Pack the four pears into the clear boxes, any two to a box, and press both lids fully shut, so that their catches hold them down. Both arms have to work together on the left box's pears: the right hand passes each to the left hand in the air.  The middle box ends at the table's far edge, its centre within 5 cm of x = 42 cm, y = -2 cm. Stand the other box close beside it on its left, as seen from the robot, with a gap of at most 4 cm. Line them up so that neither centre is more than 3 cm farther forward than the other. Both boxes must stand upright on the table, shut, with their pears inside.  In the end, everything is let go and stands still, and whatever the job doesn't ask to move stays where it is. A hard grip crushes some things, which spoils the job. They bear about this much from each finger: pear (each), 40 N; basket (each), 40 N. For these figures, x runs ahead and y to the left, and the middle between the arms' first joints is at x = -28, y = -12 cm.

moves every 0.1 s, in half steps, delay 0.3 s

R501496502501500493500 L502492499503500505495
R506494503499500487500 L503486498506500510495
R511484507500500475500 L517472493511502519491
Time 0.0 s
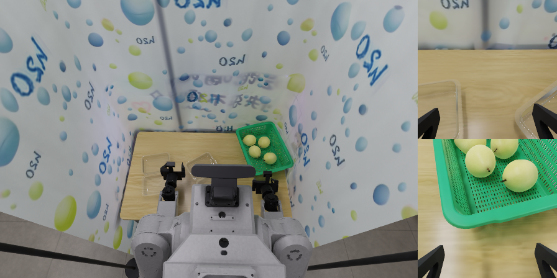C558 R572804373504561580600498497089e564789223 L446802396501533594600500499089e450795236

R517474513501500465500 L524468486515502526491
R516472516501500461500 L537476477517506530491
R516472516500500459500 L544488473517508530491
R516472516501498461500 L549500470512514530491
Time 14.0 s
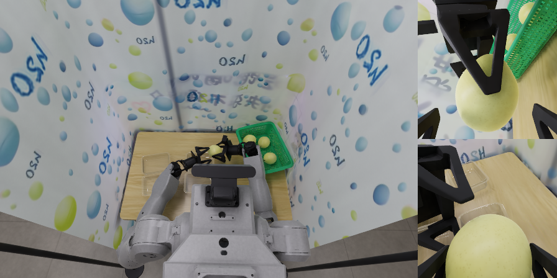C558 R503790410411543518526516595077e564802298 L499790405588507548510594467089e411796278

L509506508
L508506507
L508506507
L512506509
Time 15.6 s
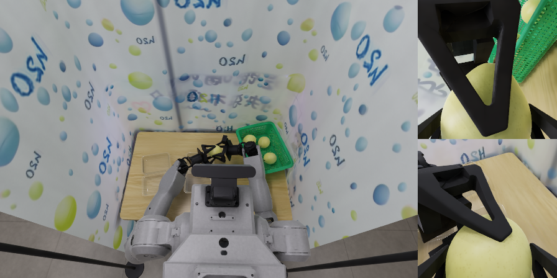C558 R503790410411543518526516595077e564802298 L507791410588508548510594466075e417799284

L499500498500500500505
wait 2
R500500500500500500514
R500502500500500500513
R500502500499500498509
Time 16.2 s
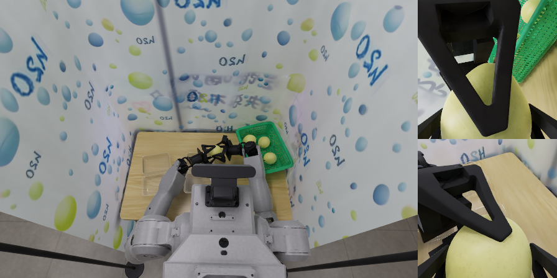C558 R503790410411543518526516595077e564802299 L507791410588508548510594466075e417799284

L503490501
L503488501
R502504499 L501490502
R512498498 L483490491502498499500
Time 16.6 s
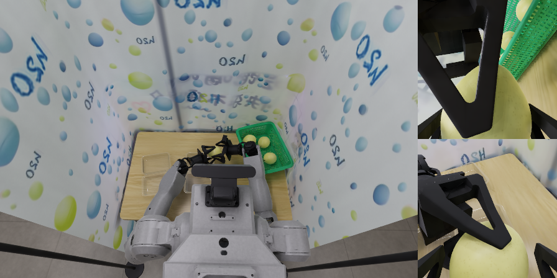C558 R503790410411542518526515595089e564802299 L506793409587511548508593465075e417799283

R523492496 L465492483
R531490494501504497500 L442492478498490504500
R539494496500508496500 L430504473494484510500
R541498500502508495500 L432504465494484510500
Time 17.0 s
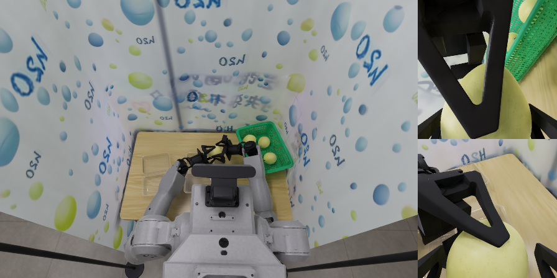C558 R503789409411542517526515595089e564802299 L505790409587508548509594466075e416798282

R541502495501508493500 L435504463490484510500
R545498495501510493500 L433506467488480511500
R547496494501510493500 L434504469489478513500
R549504497501514490500 L433506467487478514500
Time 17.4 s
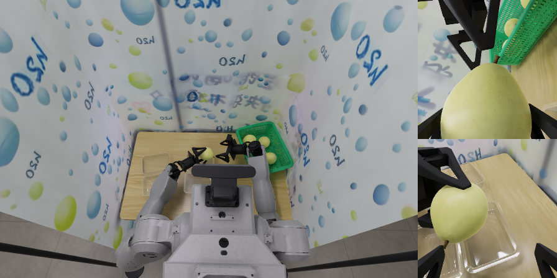C558 R511786409413544522531514594089e568802297 L490789403580515558509593464075e408794271

R551508501503516489500 L433506467486480512500
R548510500501514490500 L435506470485480511500
R548512500500514488500 L435508470483480510500
R552512503500516488500 L434506469482480508500
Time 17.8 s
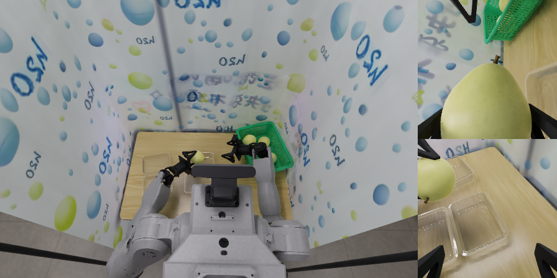C558 R519785409417548529539510592089e571803295 L478788399570524568508591460075e403791261

R547512501501514490500 L440506472483482507500
R549516502501516490500 L439508470480480505500
R553516504502516487500 L438510468477478504500
R545514502501514490500 L447506475483482503500
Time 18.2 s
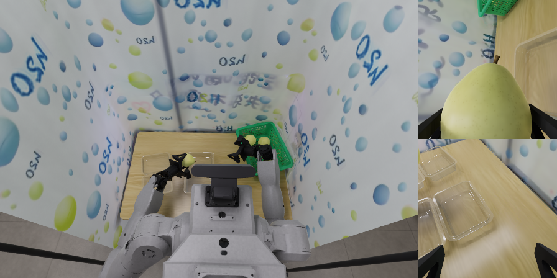C558 R530787411426554540550505586089e575803291 L462788394556536575510586450075e399786251

R549516505501514490500e490504483 L448510474480482502500
R556518505502518487500e485504481 L439514470475476500500
R537514504502514492500 L451506479482480501500
R533516502501512493500 L454510476481482499500e497488479
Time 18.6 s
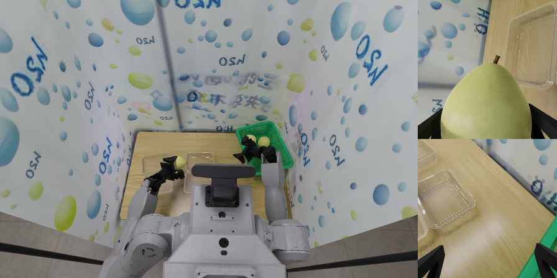C558 R538789412434558547558500581089e576803288 L452788389546546576515580442075e398783245

R552520507501518490500 L445514472475476496500e497488479
R542516506502514492500e481504488 L452508481483482498500
R541518504501514490500e475504489 L459514480485482497500
R543520508503516489500 L453518474477476492500
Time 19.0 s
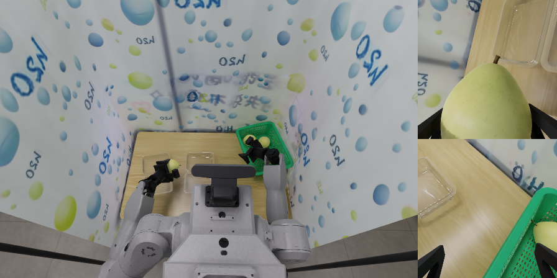C558 R548791414443561555566494575089e575803285 L442789385535556575526571435075e398781241

R557524511502520487500 L434518473473468492500
R567528513501522486500 L437520474474470491500
R564530516503522485500e472502495 L446524473476470490500
R560534517502522487500e461504497 L446526473476470490500
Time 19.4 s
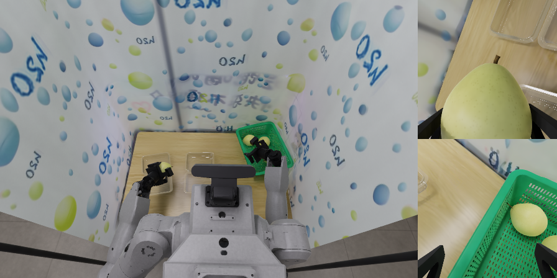C558 R558794416456564563574487566089e572804284 L431791381525565572540561431075e399781238

R554536518503522489500 L448532474474468491500
R547538517503520489500 L448534477476468490500
R549538521502520487500 L456538479479470491500
R541538520499518489500 L462536485482472492500
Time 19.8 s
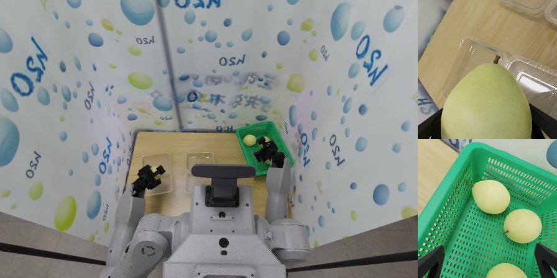C558 R572798420475566571582476552089e568804283 L420795377514575565558546433075e401781237

R526528517501512493500e468500513 L476528490485480494500e539528512
R518520515502508495500e468500513 L483526494488482495500e547532515
R511516515502508496500 L487526498492480493500
R510516513501506497500 L493528495490484494500
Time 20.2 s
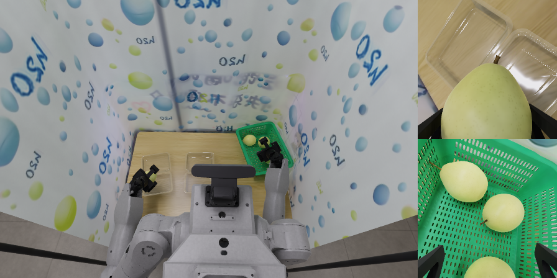C558 R581806424490566574586468540089e564804283 L412801373506583556573534441075e404783237

R510514510500506496500 L490522494491488496500
R507510508 L493516495494490497500e548528516
R507510508499504498500 L495514496494492497500e561534518
R508512509499504498500 L500516500494490494500
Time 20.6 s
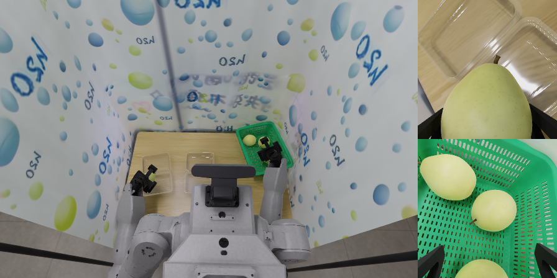C558 R585808426496566575587465535089e560804285 L410806372503586551581528448075e410787239

R509512511501506497500 L503516498494492494500
R505512509 L495512498495492498500e543520515
R500510504 L496510498e542520513
R501506502 L505506502
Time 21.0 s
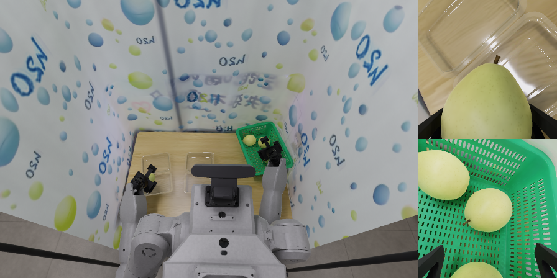C558 R587810428500565576587463532089e559804286 L409809372501588548585525453075e419792242

L505504497
L498502497
L498502497
L496502498
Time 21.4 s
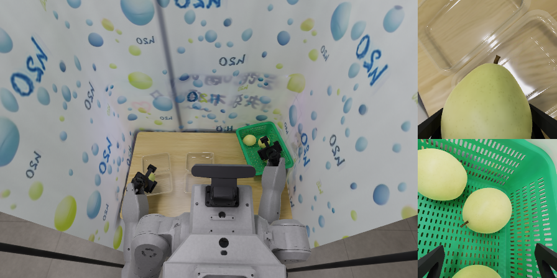C558 R586810429501565576587463531089e558804287 L409810372501588547586524454075e423794244

L496502498
hold
hold
hold
R499512514 L500526500
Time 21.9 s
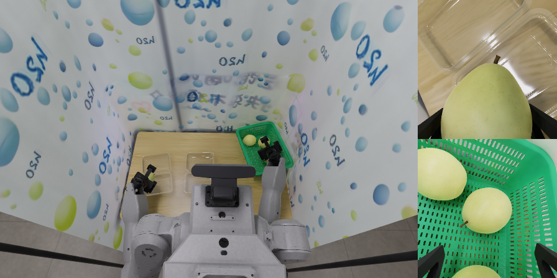C558 R586811429501565576587463531089e558804287 L408810372501588547586524454075e423794244

R499526531 L501552502
R499540547 L502566503e582522506
R495544556 L509568500e594524511
R495534544 L512548505e581520514
R494530538e513496527 L511536503
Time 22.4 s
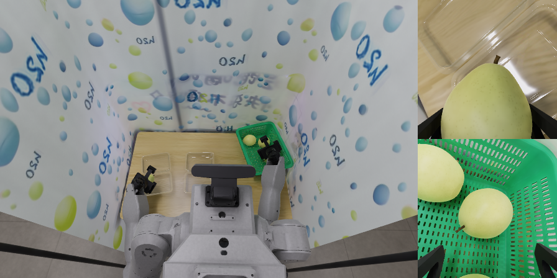C558 R587816434501565576587462531089e558804291 L407818371499589546585525453075e428795244

R498530540e519496526 L502528503
R500532532 L498516504503500501514e539508512
R505518525 L499506503502500499509e541510516
R502506512499500498495 L507482501
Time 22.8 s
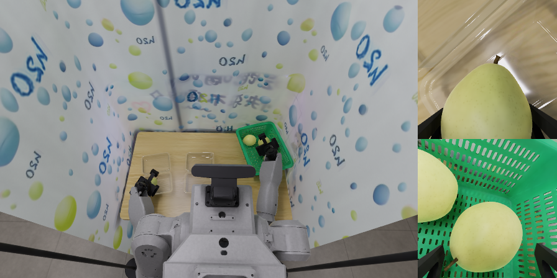C558 R585823443500565576588463531089e558803297 L409826371501589546585523453075e441798245

R500502504500500500495 L513468495
R500500500502500499491 L505454493
R500500500500500500491e518502495 L502456492e510504510
R499502498500500500491e519502494 L501464493e520506514
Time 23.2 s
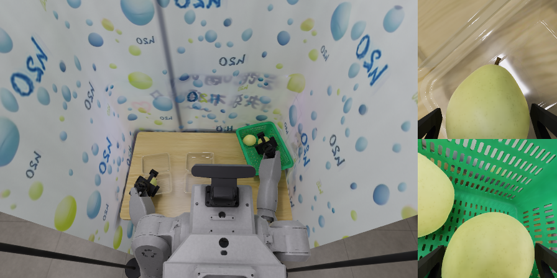C558 R586826446501566575587463531086e559802300 L408824372501588547585524454085e445799247

R502500499499500498491 L505472497
R502500499500500500495 L513478499
R499500498500500500495 L504480500
R499500498500502500495 L503486501e515506514
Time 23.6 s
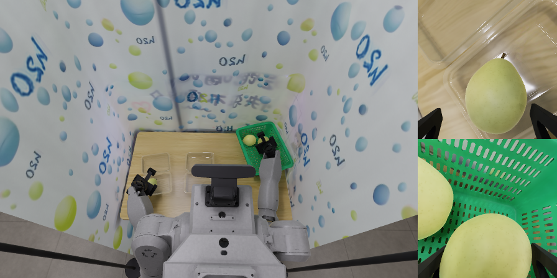C558 R586825447501565576587463531079e561802300 L407816370500588547585525454085e444799248

R499500498500502500505 L503488501e521506516
L505486502
L509488500
Re511500496 L504490500
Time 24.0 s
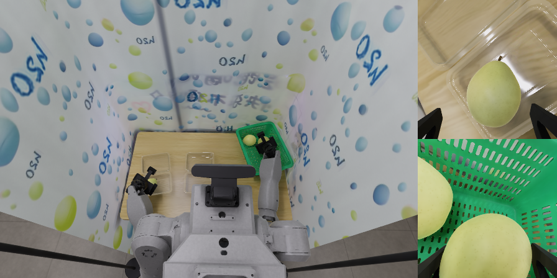C558 R586825447501565576587462531079e561802300 L407811370499588547585525454085e444800249

Re512500498 L503494501
L503500501e508502507
L503502501e510502506
L503502501
